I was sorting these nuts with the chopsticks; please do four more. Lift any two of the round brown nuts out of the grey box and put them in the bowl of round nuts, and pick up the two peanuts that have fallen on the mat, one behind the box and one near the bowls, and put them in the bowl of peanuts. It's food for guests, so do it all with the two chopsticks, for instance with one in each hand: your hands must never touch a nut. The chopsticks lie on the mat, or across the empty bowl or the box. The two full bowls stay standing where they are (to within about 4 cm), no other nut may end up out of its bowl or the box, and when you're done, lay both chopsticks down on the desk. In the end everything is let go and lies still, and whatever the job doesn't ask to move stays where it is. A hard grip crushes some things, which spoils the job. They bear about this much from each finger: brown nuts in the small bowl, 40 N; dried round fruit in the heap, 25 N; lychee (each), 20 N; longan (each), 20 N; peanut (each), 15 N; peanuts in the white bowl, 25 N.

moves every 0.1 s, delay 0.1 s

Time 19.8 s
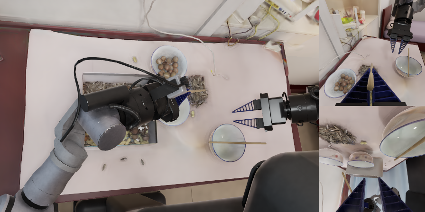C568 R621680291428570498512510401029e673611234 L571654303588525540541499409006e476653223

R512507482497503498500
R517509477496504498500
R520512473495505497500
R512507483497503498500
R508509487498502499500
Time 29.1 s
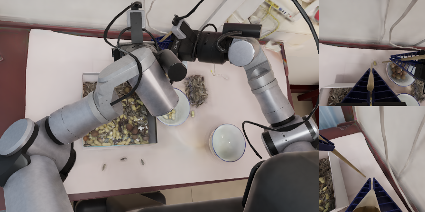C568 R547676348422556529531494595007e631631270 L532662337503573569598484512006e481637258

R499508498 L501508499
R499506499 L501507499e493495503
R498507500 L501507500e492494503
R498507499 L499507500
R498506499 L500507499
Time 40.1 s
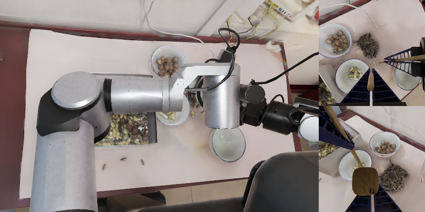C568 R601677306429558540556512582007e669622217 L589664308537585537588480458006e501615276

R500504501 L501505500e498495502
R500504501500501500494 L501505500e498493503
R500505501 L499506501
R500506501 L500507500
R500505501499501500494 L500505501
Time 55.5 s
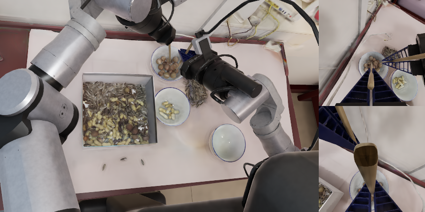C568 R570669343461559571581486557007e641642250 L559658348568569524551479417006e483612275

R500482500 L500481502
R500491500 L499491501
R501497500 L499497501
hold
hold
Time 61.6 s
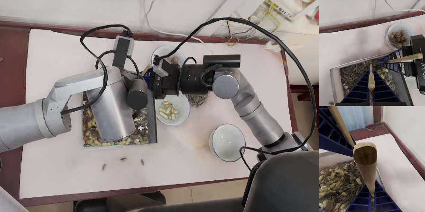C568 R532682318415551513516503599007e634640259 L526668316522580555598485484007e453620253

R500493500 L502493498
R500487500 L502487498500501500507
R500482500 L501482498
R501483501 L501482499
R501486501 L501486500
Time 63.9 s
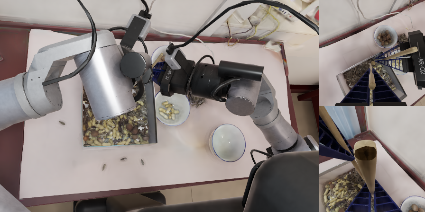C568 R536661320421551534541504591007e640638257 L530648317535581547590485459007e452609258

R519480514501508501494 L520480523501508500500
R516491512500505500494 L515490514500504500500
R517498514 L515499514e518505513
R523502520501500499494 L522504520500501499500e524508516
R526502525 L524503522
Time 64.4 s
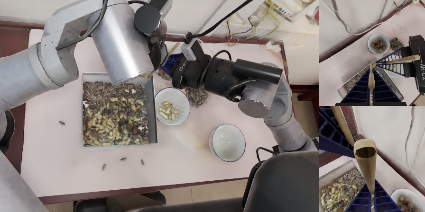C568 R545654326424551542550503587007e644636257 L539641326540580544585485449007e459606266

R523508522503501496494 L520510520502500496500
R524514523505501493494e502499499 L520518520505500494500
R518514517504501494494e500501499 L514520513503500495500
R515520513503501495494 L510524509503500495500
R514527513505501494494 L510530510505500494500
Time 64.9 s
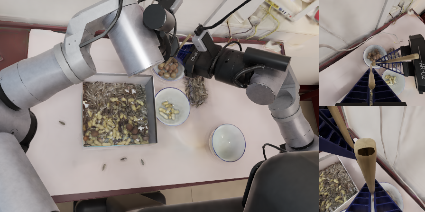C568 R556659337429554546550492586007e646634257 L549646336547573549583481448007e466612268

R510524508503501495494 L507527504502500496500
R506522504 L504525503501500498500
R506525505 L506526506
R506523502 L504524503
R504514500 L501515502e506510497
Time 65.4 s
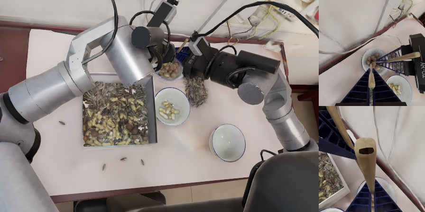C568 R561671341433555549550485585007e646635254 L553659339551568552582479447007e467621264

R503506499 L498507502e503507497
R503504497 L496504502
R503499497 L496499503
R503495498 L496497502
R503486498 L496486502
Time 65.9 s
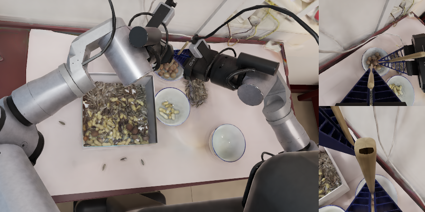C568 R562672340433555549550486585007e647635253 L552660340552568552582479447007e468623264

R502478498 L497478502
R500477500 L499477502
R500482500 L499483501
R500491500 L499491500
R500497500 L499497501
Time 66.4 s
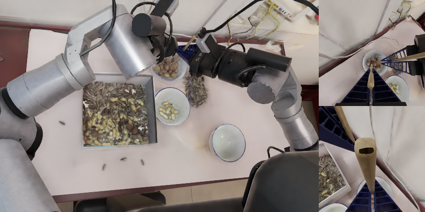C568 R563663340433555549551486585007e649632255 L552651340552568552582479447007e467619266

hold
L499501501
L498502500
L498502500
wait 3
R508501499499502499508 L491500500499501502500
R517500498499505499500 L483500500498502504500
R527498497499508500500 L473498502496501505500
R533499496498509500500 L467498501495502507500
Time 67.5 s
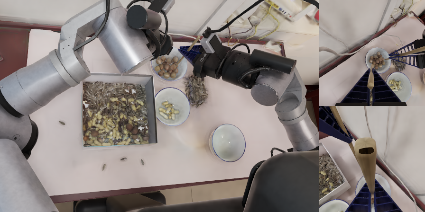C568 R568663339436557551555487583007e652632253 L547652340550572549582481445007e465616266

R532499497498509499500 L468497502496502507500
R532498496497509499500 L469497501496502506500
R534498495497510500500 L466498500496502507500
R535499496498510500500 L463497501496502507500
R522500497499506500500 L479498501497501504500
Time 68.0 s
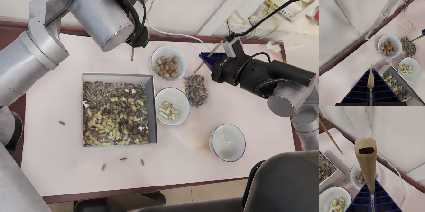C568 R585662337446560559569492572007e659629244 L529651339541582540581487443007e460609266

R522501497499506499500 L478498502497501504500e500496501
R530502495498509499500 L471499499495503507500
R535503494497510500500e507500480 L465497501495502507500
R522502496498506500500e503502487 L478497501498501504500
R521504496498506500500 L481504498497500504500
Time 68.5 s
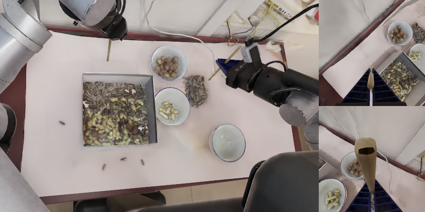C568 R599664335455562564578494562007e663628236 L514650340534588533580492440007e459605266

R528507493498508500500 L477508494495502506500
R535509492498510499500 L472509493495502508500
R521505495499506500500 L483505496497502505500
R521505495499506500500 L488512492497502504500
R529507493498509500500 L487521487496502505500
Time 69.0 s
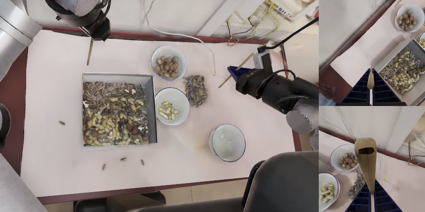C568 R612667331463565567586496551007e665627228 L504654337526593526578496438007e458603266

R534510492497510499500 L484526483496502507500
R521506495498506500500 L490516490498501504500
R522506495498506500500 L494515492498501503500
R529508493498508500500 L494520492498502503500
R535510491498510499500 L493525491498502503500
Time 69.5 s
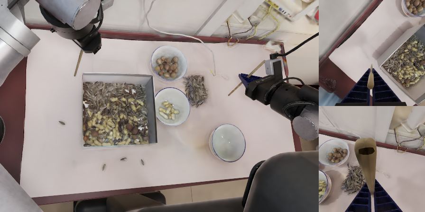C568 R626671327473568568592498539007e666627221 L498664331518596521577499436007e456605263

R522506495499506499500e497504489 L496516494
R521506495498506500500 L499512497
R529508493498509501500 L500512500
R535510491497510500500 L500516499
R522507495498506500500 L500510499
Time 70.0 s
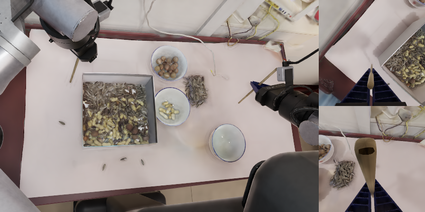C568 R640675324483571569597499525007e666627214 L496672330517597520576500435007e455608262

R522507495498506500500 L501506500
R529511493498509500500 L502505502
R531512492498509500500 L502506502
R524517493498507500500 L506507506501500499500
R520522495498506500500 L510509510502500499500
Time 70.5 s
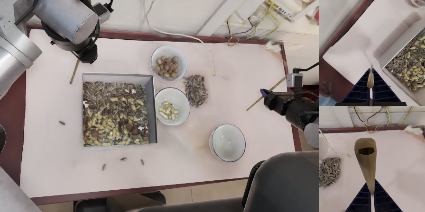C568 R654680320492573567599500512007e666627210 L497675331517596520576500435007e456610262

R510523496499503500500 L514514515502500498500
R503520498 L517517519503500497500
R500515502 L518520520504500496500
R500510505499500499500 L518521521505500496500
R499504505 L511514513503499497500
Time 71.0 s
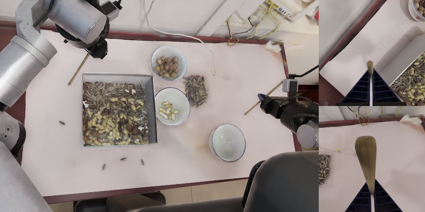C568 R657689319495574567600500508007e663630210 L506682340523594527576500435007e463614265

R498507510497500500500 L510517511502500497500
R498512517495500500500 L514523516504500496500
R499509512497500500500 L510518510503499498500
R499513515496500500508e494508523 L507519508503500498500
R498520523494500499500e491510535 L511525513504500496500
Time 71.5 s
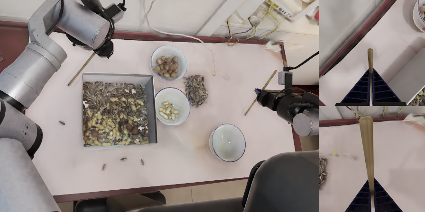C568 R657693326495578563600500508007e663631219 L511691347528590533576500435007e469620266

R497514518496500500500 L508521507502499497500
R498517515496500500500 L506522507503499497500
R499525518494500499500 L508528510505500496500
R498518513496500499500 L505522504
R499519510496500500500 L503520503502499498500
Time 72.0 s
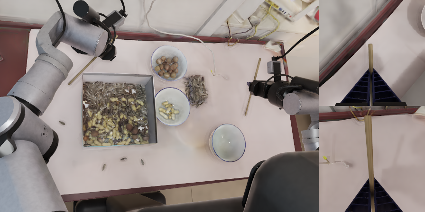C568 R656703335496583556600500508008e659634234 L516703352533586539576500435007e475625266

R499527512495500500500 L506525507504500496500
R498524510495500500500 L505527502502499496500
R499518506497500499500 L500520502502498498500
R500509504499500499514 L501511501501500499514
R499504501 L501505500
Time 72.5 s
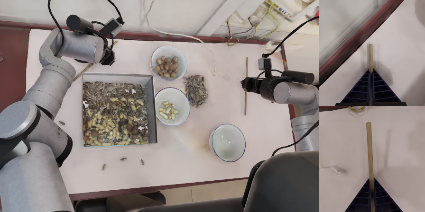C568 R656713339496587550600500508010e654635243 L517713354537582543576501435009e480629265

R500501502500500500511 L501501501500499499511
R499501501 L502501499
L502501499
hold
hold
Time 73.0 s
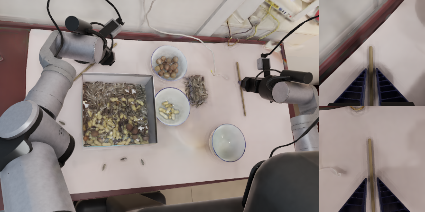C568 R656713339496587550600500508023e654635243 L517714354537582544576500435022e481630265

hold
R501493499500500500506 L500496498500500500505
R501487497500500500506 L499492498500500500505
R501471495 L497476497
R500459492 L496462495
R501453493 L497454495
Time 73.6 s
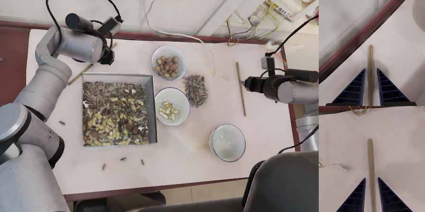C568 R656705337497587549600500508028e657634241 L516708353537582543577499436026e475629263

R501454492 L498451494e477493492
R500467495 L498461496e485496494
R500480497 L499473498
R500493497 L499488499
R501497499e498503500 L501495500
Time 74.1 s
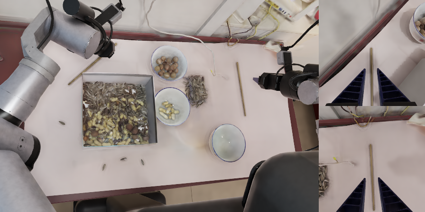C568 R656689335497587550600499508028e662628238 L514690350537582543576500435026e466625261

L501498500
hold
hold
hold
hold
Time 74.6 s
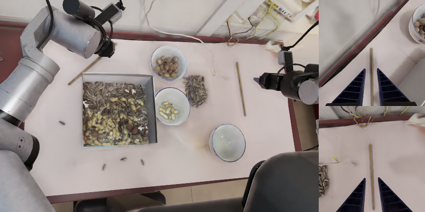C568 R656689334496587550600500508028e662629238 L514689350537582543576500435026e465625261

hold
hold
hold
hold
hold
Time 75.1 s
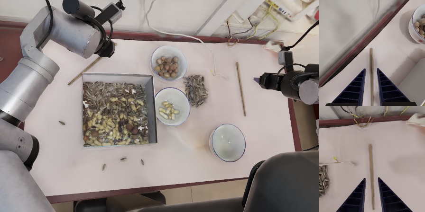C568 R656688334496587550600500508028e662629238 L514689350537582543576500435026e465625261

hold
hold
hold
hold
hold
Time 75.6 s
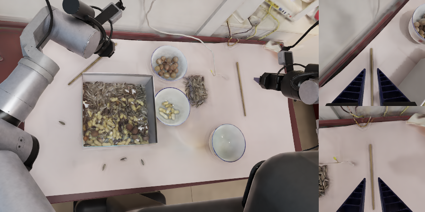C568 R656688334496587550600500508028e662629238 L514689350537582543576500435026e465625261

done
